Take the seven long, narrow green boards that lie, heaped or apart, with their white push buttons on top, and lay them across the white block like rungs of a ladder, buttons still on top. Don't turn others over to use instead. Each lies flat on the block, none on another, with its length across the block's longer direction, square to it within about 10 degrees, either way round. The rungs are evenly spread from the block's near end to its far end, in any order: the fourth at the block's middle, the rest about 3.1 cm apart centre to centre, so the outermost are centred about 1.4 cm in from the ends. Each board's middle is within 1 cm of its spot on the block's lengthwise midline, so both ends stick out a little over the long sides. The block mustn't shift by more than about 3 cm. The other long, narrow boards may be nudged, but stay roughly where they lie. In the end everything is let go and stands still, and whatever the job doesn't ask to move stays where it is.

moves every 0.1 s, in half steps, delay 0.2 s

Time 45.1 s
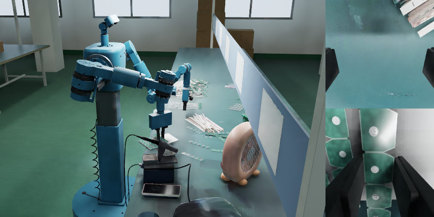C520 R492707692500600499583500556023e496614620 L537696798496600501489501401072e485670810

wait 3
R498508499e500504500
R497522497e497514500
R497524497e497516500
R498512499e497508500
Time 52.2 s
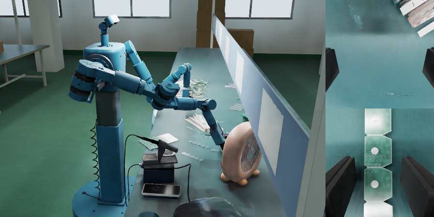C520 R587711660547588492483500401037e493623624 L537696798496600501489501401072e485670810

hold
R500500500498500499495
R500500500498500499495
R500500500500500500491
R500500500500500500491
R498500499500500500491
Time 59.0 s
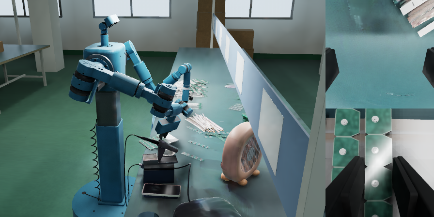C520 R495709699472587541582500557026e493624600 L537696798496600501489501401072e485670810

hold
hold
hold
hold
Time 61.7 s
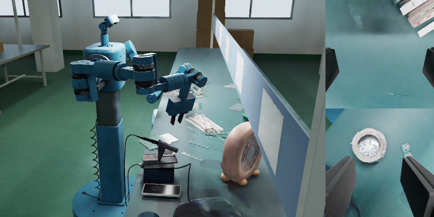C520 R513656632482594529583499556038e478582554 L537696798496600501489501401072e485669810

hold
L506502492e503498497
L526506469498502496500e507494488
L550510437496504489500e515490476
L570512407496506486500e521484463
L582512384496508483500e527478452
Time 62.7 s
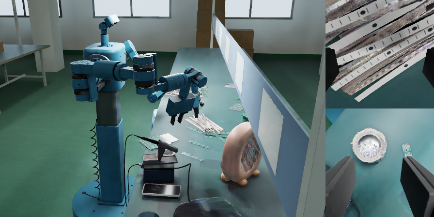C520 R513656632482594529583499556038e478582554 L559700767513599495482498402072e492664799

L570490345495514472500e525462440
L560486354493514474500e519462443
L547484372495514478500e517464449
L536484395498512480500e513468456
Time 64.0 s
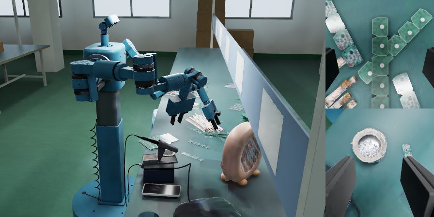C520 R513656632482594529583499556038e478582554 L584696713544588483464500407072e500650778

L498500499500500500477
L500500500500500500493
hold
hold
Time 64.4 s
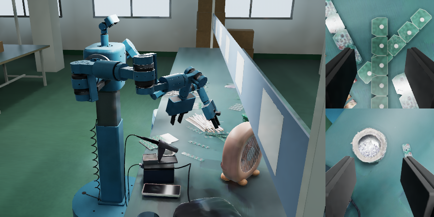C520 R513656632482594529583499556038e478582554 L584696713544588483464500407040e500650778

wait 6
L503526500e496504499
L507574498e487516500
L504584501e486520498
L500544503e493510499
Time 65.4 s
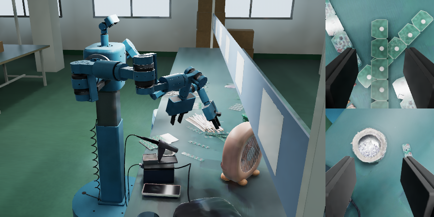C520 R513656632482594529583499556038e478582554 L585700712545588483464500407038e500650778

L500510500
hold
hold
hold
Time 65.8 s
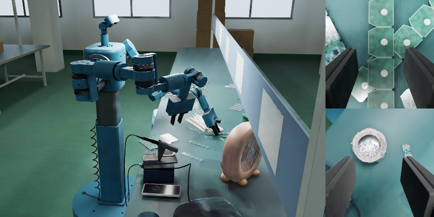C520 R513656632482594529583499556038e478582554 L585709713544588483465500406038e498653777

hold
L500502500e499502502
L500510500e499504502
L500512500e497504500
L500506500e497502500
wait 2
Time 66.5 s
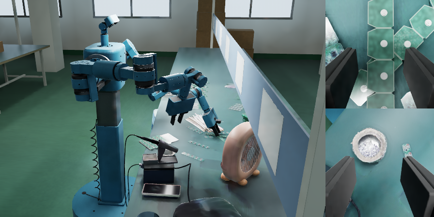C520 R513656632482594529583499556038e478582554 L585709712544588483464500407038e498653777

hold
hold
Le499502502
L500504500e499502502
Le499502502
Le499502502
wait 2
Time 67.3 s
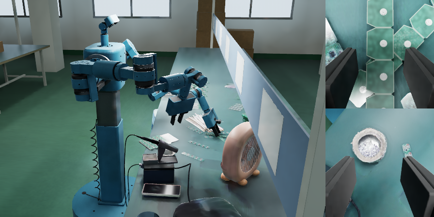C520 R513656632482594529583499556038e478582554 L585710712544588483464500407038e498653777

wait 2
L500500500500502500495
L500500500500500500495
L500500500500500500491
L500500500500500500491
L500500500500500500491
L500500500500500500491
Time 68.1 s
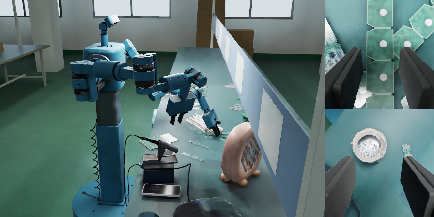C520 R513656632482594529583499556038e478582554 L585710712545588483464500407029e498653777

L500500500500500500491
L500500500500500500491
L500500500500500500495
L500500500500500500495
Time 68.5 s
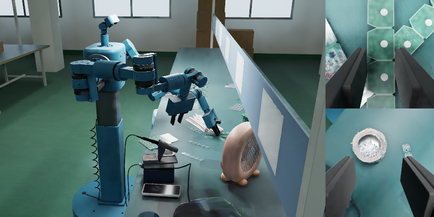C520 R513656632482594529583499556038e478582554 L585710712545588483464500407023e498653777

L500492500500500500495
L500484500500500500505
L500478500
L500474500e520482520
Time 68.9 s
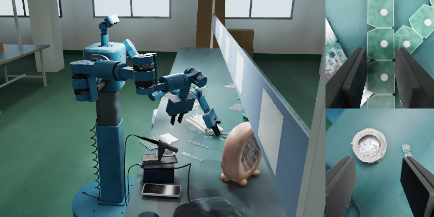C520 R513656632482594529583499556038e478582554 L585709712544588483464500407023e498652778

L501480498e523480525
L505478504
L502474501
L500480500
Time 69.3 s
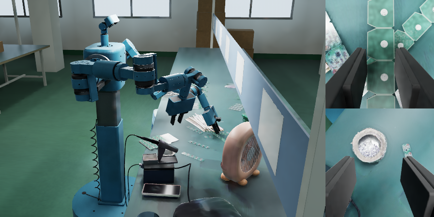C520 R513656632482594529583499556038e478582554 L585705712544588483464500407023e501650780

L500492500
Le506494508
Le506494508
hold
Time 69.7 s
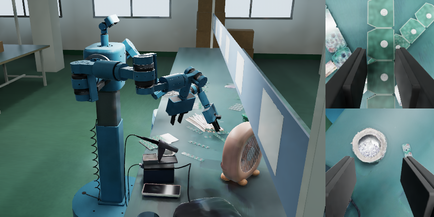C520 R513656632482594529583499556038e478582554 L585702712544588483464500407023e502649780

hold
hold
L491502495500502500500e499504502
L467506483503510500500e488516498
L438510469506518500500e475532495
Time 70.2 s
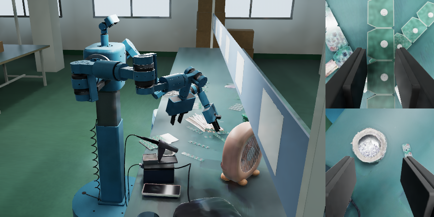C520 R513656632482594529583499556038e478582554 L585702712544588483464500407023e502649781

L405516457504526501500e461548491
L382514451504530501500e448560490
L362510452504532501500e438564487
L350500455504534501500e428566486
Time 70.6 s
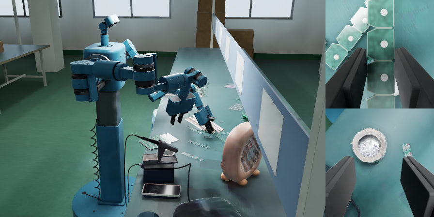C520 R513656632482594529583499556038e478582554 L570703705542588480450503413023e496656780

L348492464502534501500e421566486
L349484475496532502500e417562487
L357478487495528503500e414556490
L369476497495524503500e418548489
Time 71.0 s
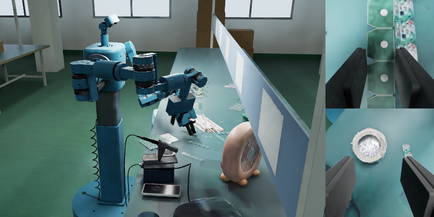C520 R513656632482594529583499556038e478582554 L539702697536589472430506428023e481669777

L387474504493518502500e424540491
L409478509492514504500e437530494
L434484510495510503500e453520494
L464490506496506502500e471510497
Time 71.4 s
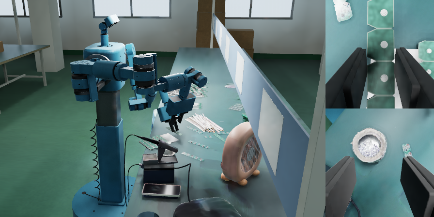C520 R513656632482594529583499556038e478582554 L514697698529588463420502440023e465679775

L484496500e490504499
L496500499
hold
hold
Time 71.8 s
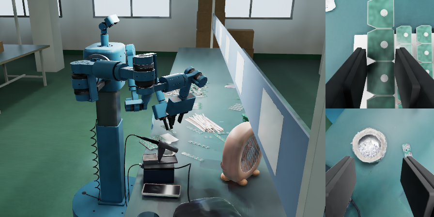C520 R513656632482594529583499556038e478582554 L507695699527588460418499443023e459682775

hold
L497528497e490508512
L495582496e468524538
L490596502e463526544
L492552506e481512523
L497512503
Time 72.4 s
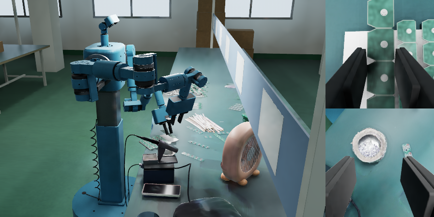C520 R513656632482594529583499556038e478582554 L506705698527587459417499444023e456684778

hold
hold
hold
L500500500500500500514
L500500500500500500510
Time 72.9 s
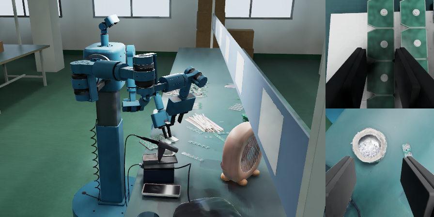C520 R513656632482594529583499556038e478582554 L505709699526588460417499444023e453686781

hold
hold
hold
hold
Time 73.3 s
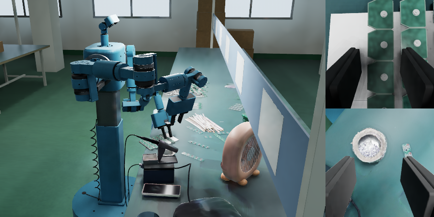C520 R513656632482594529583499556038e478582554 L505709699526588460417499444033e453686781

hold
L500492500
L500484500
L501476498500500500505
L501472498500500500505
L501480498
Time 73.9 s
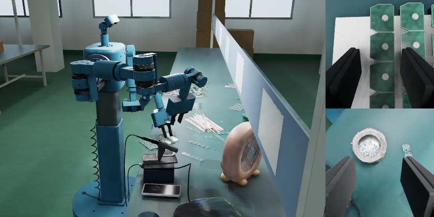C520 R513656632482594529583499556038e478582554 L505707699527588460418499443034e454685780

L498480499
L498476499
L501480498
L500492500
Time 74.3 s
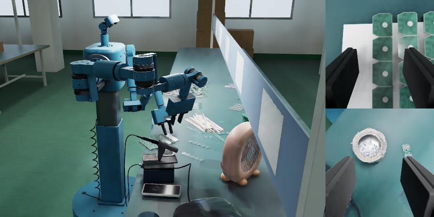C520 R513656632482594529583499556038e478582554 L506702699527588461417500444037e456684778

hold
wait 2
L508500499e505498497
L533506499504502498500e517492496
L562512500508504494500e532484496
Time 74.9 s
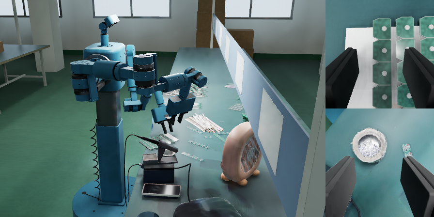C520 R513656632482594529583499556038e478582554 L506700699527588460417500444037e457683777

L592514502509504492500e545478496
L615518506511506493500e556470492
L633516513509508495500e565462492
L645512517505506497500e567456491
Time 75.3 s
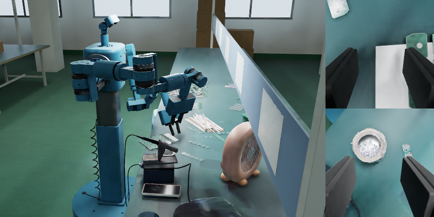C520 R513656632482594529583499556038e478582554 L521703699529589465415506447038e464679776

L649508521503504497500e570450491
L644504522500506500500e570444488
L635498522496506502500e568438487
L624490518492504501500e563436487
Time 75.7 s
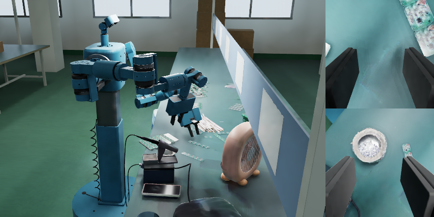C520 R513656632482594529583499556038e478582554 L551707702529590466413510452038e478670774

L610486512489504501500e557436488
L593484505485506503500e550436487
L575480498483504501500e542442488
L556478492484502500500e532450490
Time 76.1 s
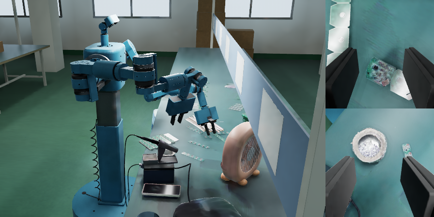C520 R513656632482594529583499556038e478582554 L576706705526587459410506456038e491657771

L540480489484504500500e525458492
L527484489487502500500e518468494
L516490493494500500500e511480496
L505496497e505490497
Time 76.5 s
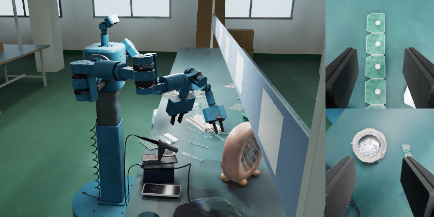C520 R513656632482594529583499556038e478582554 L587702704524582448409501458038e497647769

hold
hold
hold
hold
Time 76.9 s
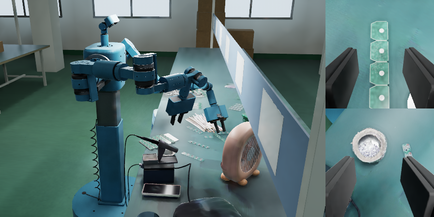C520 R513656632482594529583499556038e478582554 L588701703524581447409500458038e499645769

L501516498e500502503
L503548500e500504506
L500556503e499504504
L499528504e497504503
L500506500
hold
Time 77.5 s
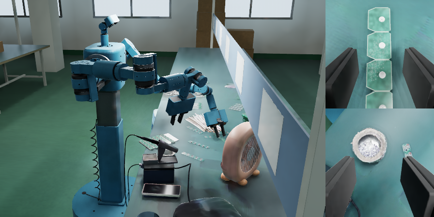C520 R513656632482594529583499556038e478582554 L588709703524581447409500459038e499645769

hold
hold
L500502500e497506503
L500510500e499504502
L500514500e497504500
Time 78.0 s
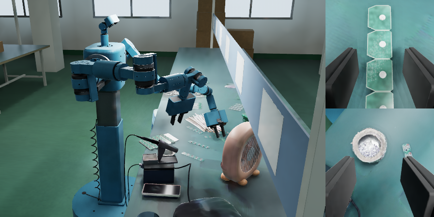C520 R513656632482594529583499556038e478582554 L588709703524581447409500459038e499645769

L500506500e497504500
hold
hold
hold
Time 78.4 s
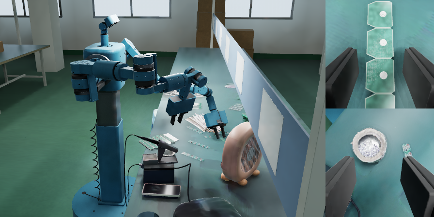C520 R513656632482594529583499556038e478582554 L588711703524581447409500458038e499645769

hold
L500500500498500499495
L500502500498500499495
L498500499500500500491
L500500500500500500491
L500500500500500500491
L500500500500500500491
